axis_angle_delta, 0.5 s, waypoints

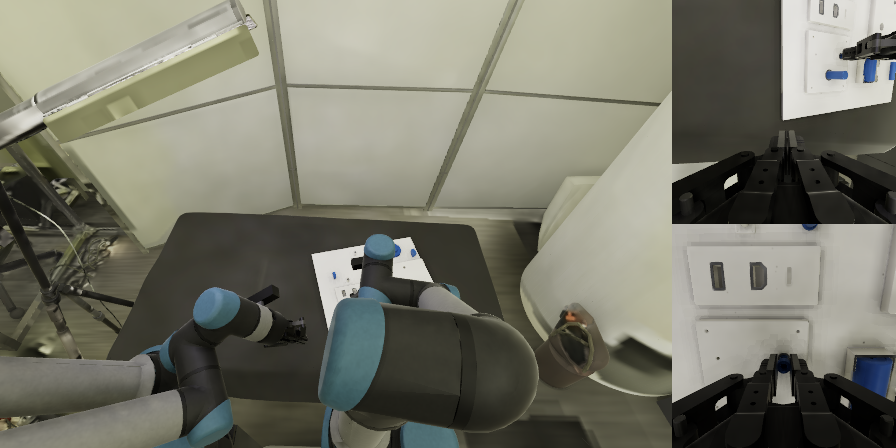R 375 -178 48, -4 0 -100, 22 -98 -1, 11. L 232 18 153, 12 -52 -85, 19 -83 53, 1. Camera -89 -55 959, 66 -2 -75, -1 -100 2

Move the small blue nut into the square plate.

right position: -0.4 0.0 -0.3; rotation: 0.01 -1.00 0.00 3.2; gripper: 0.0
left position: 0.0 0.0 0.0; rotation: -0.55 0.65 0.53 0.1; gripper: 0.0
